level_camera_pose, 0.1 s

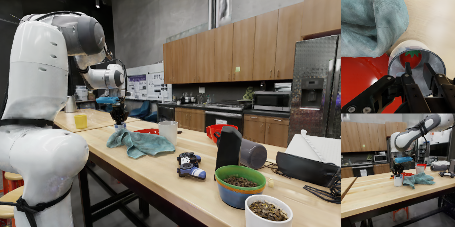R -303 212 990, 1 100 0, -86 0 51, 24. Camera 295, -1 15 99, 100 4 0
R424553498501600500414500551024

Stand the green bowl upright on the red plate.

R425543497500600500414500551024
